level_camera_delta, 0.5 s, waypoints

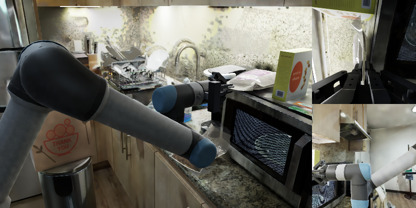R 254 269 858, 82 6 57, 1 99 -12, 5. Camera 580, 0 36 93, 100 0 0

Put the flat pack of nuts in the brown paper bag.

R490477493500500500495
